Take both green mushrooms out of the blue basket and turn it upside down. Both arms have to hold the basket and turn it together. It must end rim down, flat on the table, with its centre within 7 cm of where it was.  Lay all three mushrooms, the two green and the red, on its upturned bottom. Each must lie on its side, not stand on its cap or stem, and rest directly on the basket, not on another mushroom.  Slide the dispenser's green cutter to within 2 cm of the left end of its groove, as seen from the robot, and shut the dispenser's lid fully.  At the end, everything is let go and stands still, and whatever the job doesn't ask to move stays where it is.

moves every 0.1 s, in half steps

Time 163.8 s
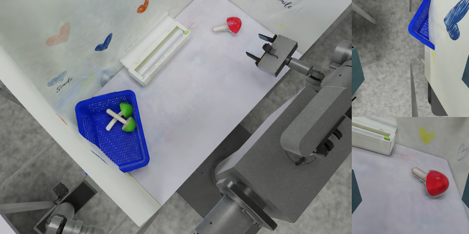C574 R583762409430534563556470578082e685742327 L430703252478595522570499572082e431677194

R490504505498500499500
R482504513498502499500
R457508523494502500493
R437516532489502500493e467540611
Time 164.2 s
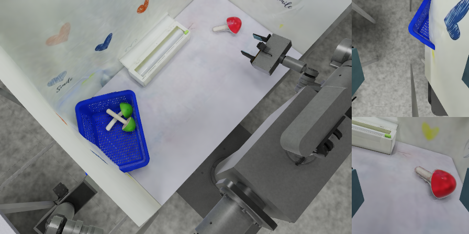C574 R576766411431538562557475579078e680747336 L430703252478595522570499572082e431677194

R414516543487500501491e446542634
R405522548485500499493
R402520551485502501490
R398518551485502501492
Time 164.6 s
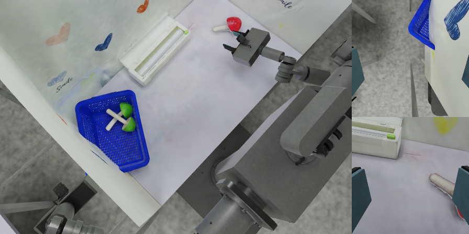C574 R556772421432547557557485581065e664755359 L430703252478595522570499572082e431677194

R396520551483502500490e396512585
R398518550482502502492e399500577
R402520551485504501495
R399518552485504501500
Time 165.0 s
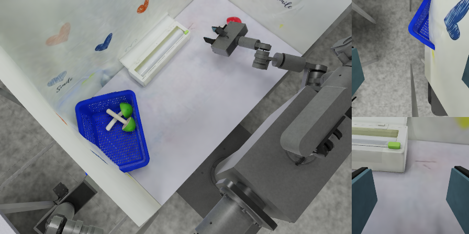C574 R535779432434555551559496581056e642755374 L430703252478595522570499572082e431677194

R412518542485502501500
R420512536487500501500
R449508524492500499500
R468500516496502500500
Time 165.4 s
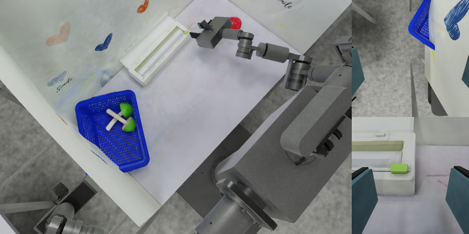C574 R521782439434559547560503580056e628752381 L430703252478595522570499572082e431677194

R485498507
R496498500
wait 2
R498496499
R498496499
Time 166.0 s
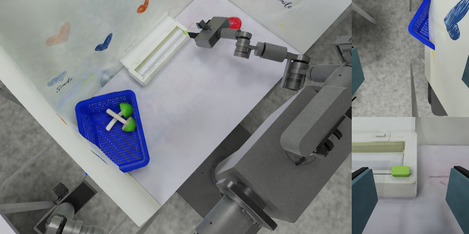C574 R520782439434559546560504580056e626751382 L430703252478595522570499572082e431677194

hold
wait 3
R494500504
R489502507
R476504512502498501500
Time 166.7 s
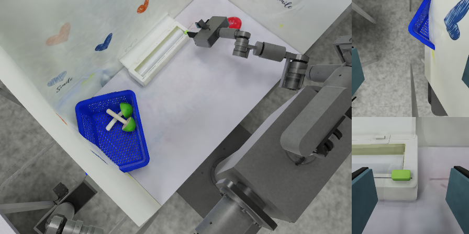C574 R519782439434559546560504580056e625751382 L430703252478595522570499572082e431677194

R467506520
R468508518500498500500
R472512513
R476510502
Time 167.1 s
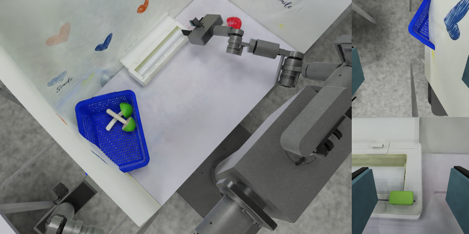C574 R512785443433559546559504581056e618748384 L430703252478595522570499572082e431677194

R480504490
R487502489
R491500490
R496500494
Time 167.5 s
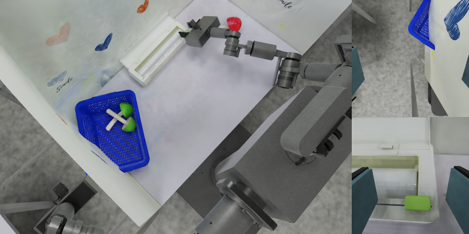C574 R509785441433559546559504581056e616748383 L430703252478595522570499572082e431677194

hold
hold
hold
R495500496502498501500
R493502491
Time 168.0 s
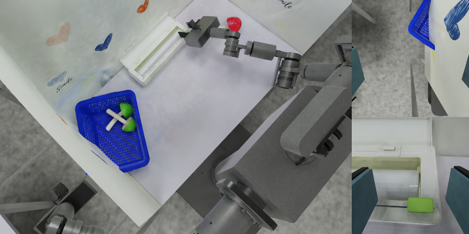C574 R508785441433558546558504581056e615748382 L430703252478595522570499572082e431677194

R484504479500498500500
R477506470500496500500
R470504461500494500493
R465502455500492500493
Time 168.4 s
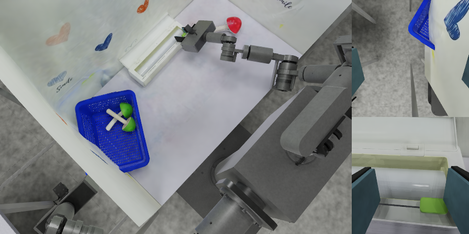C574 R503785434431558543555503583051e612748379 L430703252478595522570499572082e431677194

R464500454500492500492
R462500454500492500493
R464502454500494500492
R464502453500494500494
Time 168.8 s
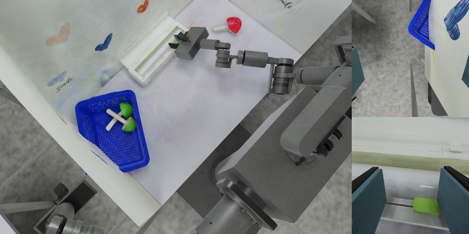C574 R495785424429558540550503586040e607748376 L430703252478595522570499572082e431677194

R463500450498492499495
R464500454498492499500
R464500454500494500500
R462500452500494500500
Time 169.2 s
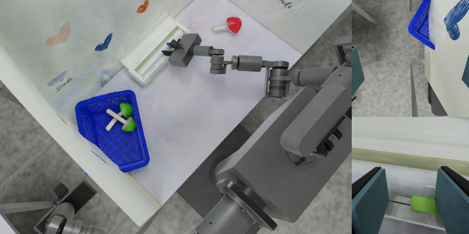C574 R487786414427558536546503589037e602746372 L430703252478595522570499572082e431677194

R462500452500492500500e479488499
R464500453500492500500e480486501
R465500455500492500500
R464500453500494500500
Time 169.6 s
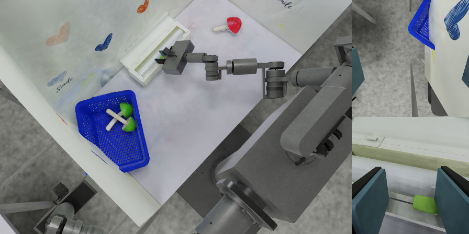C574 R480786405425558532541503591037e597744371 L430703252478595522570499572082e431677194

R464500454500494500500
R462500452500492500500e472482494
R464498453500492500500e474480497
R465500455500492500500
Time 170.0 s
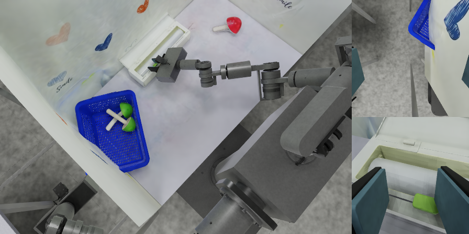C574 R471786394423558527535503594037e590740367 L430703252478595522570499572082e431677194

R464500454500494500500
R464500453500494500500
R467500456500494500500
R468500460500494500500e469472491
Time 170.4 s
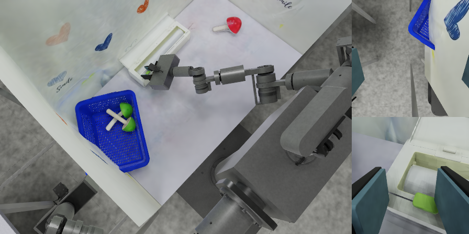C574 R463786384422558523530503595037e584735362 L430703252478595522570499572082e431677194

R477500470e477476500
R488498487
R494500493
hold
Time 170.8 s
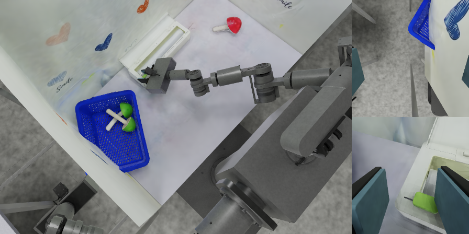C574 R461786380422558522529503596037e581732362 L430703252478595522570499572082e431677194

hold
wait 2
R509494499
R516486497
R522496476489492507500
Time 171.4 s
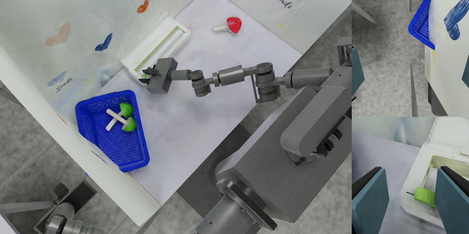C574 R463784378421557520528505596037e584735364 L430703252478595522570499572082e431677194

R529506457479486511500e553536541
R534532438466482517500e562540534
R534550419457474524500
R534552421454478521500
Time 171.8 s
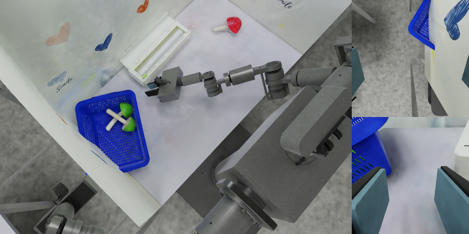C574 R468789365412548495512531594037e595742369 L430703252478595522570499572082e431677194

R530546426453482517500
R520526441457490507500
R512512455458496499500
R502490473457504490507
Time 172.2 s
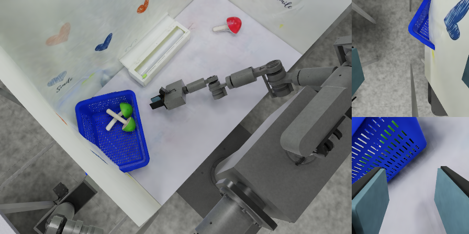C574 R473795351410535473501564577037e596743370 L430703252478595522570499572082e431677194

R493476489456512479507
R486458497457516473508
R482450504459520468506
R481446506459520466508
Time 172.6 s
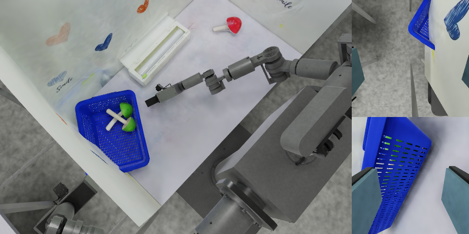C574 R470788350415544471526583549049e592735379 L430703252478595522570499572082e431677194

R480444508459518468506
R479448511466516472507
R482458508472514477505
R490476505480508484500
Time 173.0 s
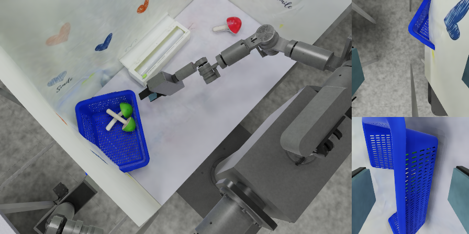C574 R466777352422554468552584516059e580713389 L430703252478595522570499572082e431677194

R493482508491504490500
R498490506e487472500
R498494499
hold
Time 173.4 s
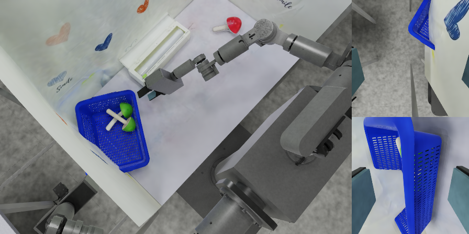C574 R466775353423555467554583513059e576706389 L430703252478595522570499572082e431677194

hold
hold
R496504492499500502500
R493506485499498504500
R486512469500496506494
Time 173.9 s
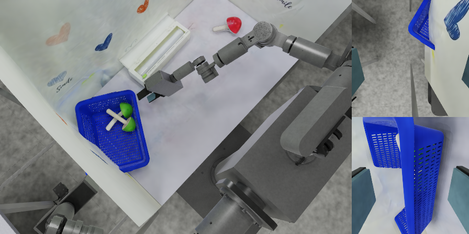C574 R464776350423554466553584513058e575707386 L430703252478595522570499572082e431677194

R479516458499496508494
R476518455497498507494
R473520458500498506500e479524435
R472520466
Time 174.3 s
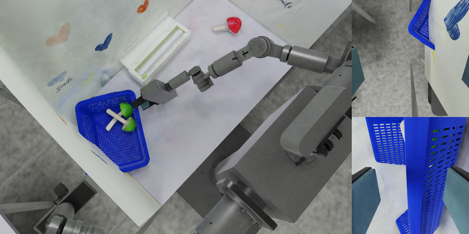C574 R459779342420549465548587513051e571711376 L430703252478595522570499572082e431677194

R474520478
R480514484502498501494
R486512493504498500494
R491506495502498501489e507538452
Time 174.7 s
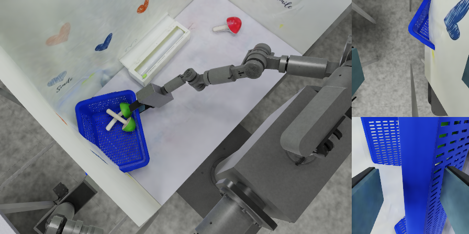C574 R454782339420549464548587513043e568717359 L430703252478595522570499572082e431677194

R498504493504496501489e504520478
R499504497500500500489
R498502499500500500489
R498502499500498500489
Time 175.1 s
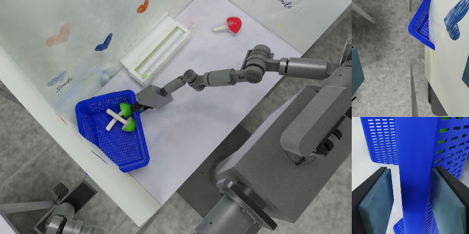C574 R455783339420549465547587513027e569719356 L430703252478595522570499572082e431677194

R498502499500498500489
R498500499500498500489
R498500499500500500489
R500502500500500500491
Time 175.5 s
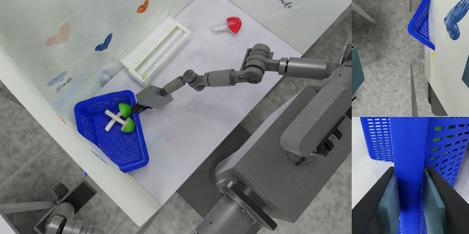C574 R455783338420549464547587514016e568719356 L430703252478595522570499572082e431677194

R500500500498500499492
R499500502500500500495
R497500501500500500495
R500502500498500499504
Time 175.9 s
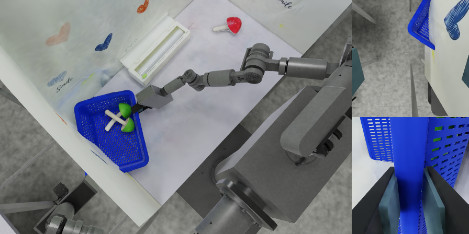C574 R454783338420549464547587514016e568719356 L430703252478595522570499572082e431677194

hold
hold
hold
R507500505500498500500
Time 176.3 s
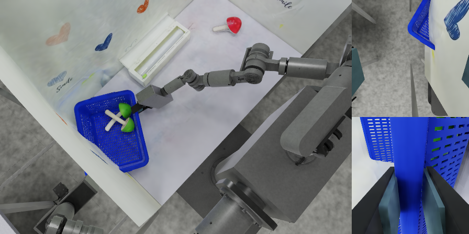C574 R455783338421549464547587514016e568718357 L430703252478595522570499572082e431677194

R516500508500494500500
R535500520500488500500
R551498530500484500500e561592503
R563492530496478499500e581642472
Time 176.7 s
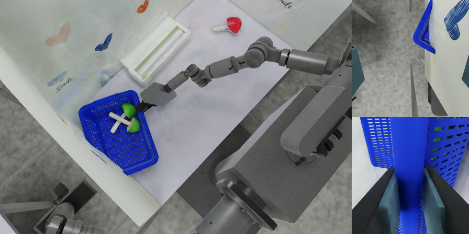C574 R461782338425549455546587519016e570715369 L430703252478595522570499572082e431677194

R578498565499474502500e582652458
R601512595504472500500e576640456
R620528613506470496500e565626458
R637540624507470494500e558612460
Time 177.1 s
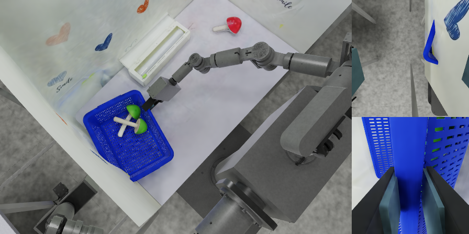C574 R469776341431544442537590525016e579723377 L430703252478595522570499572082e431677194

R652554629506470489500e549598465
R659560628505472487500e541584470
R662556620501472485500e532570476
R656548607499474487500e527560480
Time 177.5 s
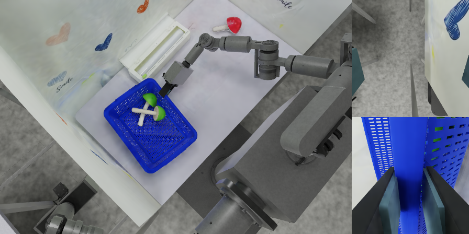C574 R485779355440547435534588533016e587728383 L430703252478595522570499572082e431677194

R649536592498476489500e523548485
R636520583496478494500e520538492
R626510581497480497500e515524499
R616502571496480499500e513512505
